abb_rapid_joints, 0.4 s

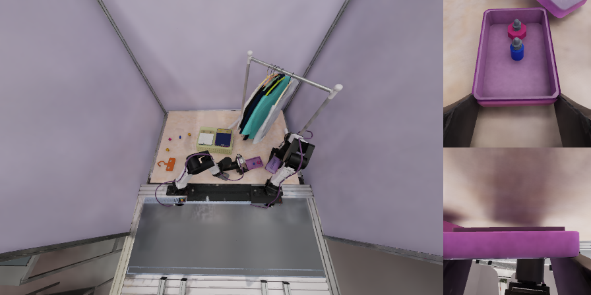R joints -27 104 63 -69 -7 2, 186 -373 42, -25 27 -93, -52 -85 -11, 79. L joints -65 127 47 70 12 1, 185 -171 23, 23 -96 -17, -97 -23 2, 78. Camera -164 -15 962, 47 3 -88, 1 -100 -3
T_ROB_R: MoveAbsJ [-26.9,104.4,63.1,-68.6,-7.2,1.9], vmax, fine, tool0;
T_ROB_R: g_MoveTo 79.4;
T_ROB_L: MoveAbsJ [-65.2,126.5,46.6,70.1,11.5,1.0], vmax, fine, tool0;
T_ROB_L: g_MoveTo 77.8;

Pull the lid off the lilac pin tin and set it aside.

T_ROB_R: MoveAbsJ [-27.1,104.3,62.9,-68.3,-0.8,2.1], vmax, fine, tool0;
T_ROB_R: g_MoveTo 59.7;
T_ROB_L: MoveAbsJ [-65.3,126.1,46.6,70.1,11.0,1.5], vmax, fine, tool0;
T_ROB_L: g_MoveTo 60.4;
